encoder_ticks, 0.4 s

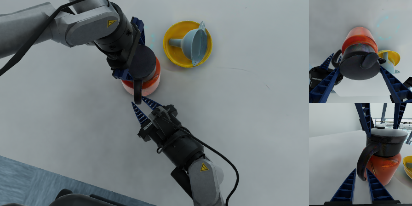R joints -6 -20 24 -94 95 -35 12, 377 42 96, 48 83 -29, 87 -50 0, 24. L joints 87 175 91 -69 -66 -63 141, 468 76 179, -1 -25 -97, 100 2 -1, 96. Camera 198 -64 1104, 19 6 -98, 32 -95 0
1981,1823,2316,979,3124,1655,2188,24,3034,4035,3087,1267,1292,1326,3655,96

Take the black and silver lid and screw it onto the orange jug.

1989,1816,2311,972,3116,1650,2184,41,3034,4029,3089,1258,1290,1331,3656,101
